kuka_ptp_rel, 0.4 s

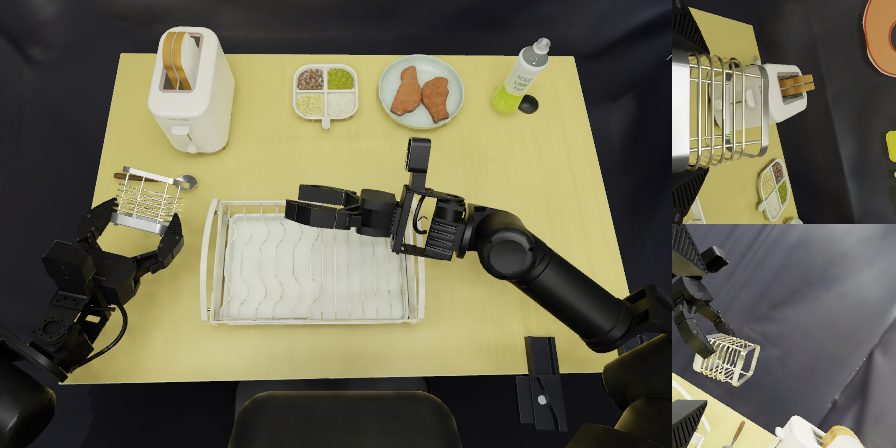R joints -30 -49 45 -117 -107 25 13, 397 77 267, 16 99 0, 57 -10 -82, 107. L joints 68 56 44 -146 56 15 18, 408 313 201, 91 -14 -38, -21 -96 -16, 96. Camera 152 -2 870, 32 -1 -95, 0 -100 1

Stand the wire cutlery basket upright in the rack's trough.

R: GRIP(107.8)
L: PTP_REL {A1 1.26, A2 2.55, A3 2.56, A4 3.53, A5 -8.31, A6 -6.03, A7 -13.92}
L: GRIP(55.4)
